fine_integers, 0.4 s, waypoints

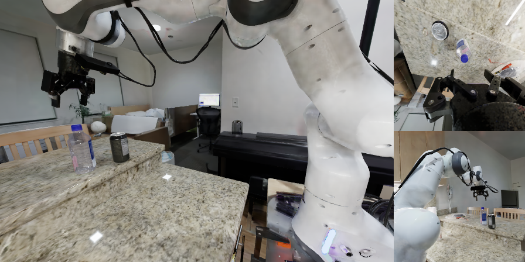R 767 187 245, 33 9 -94, -28 96 0, 88. Camera 167 443 271, 43 -87 -24, -90 -43 -2
76698,18678,24530,-4020,27663,671,8796

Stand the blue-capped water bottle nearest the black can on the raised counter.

done
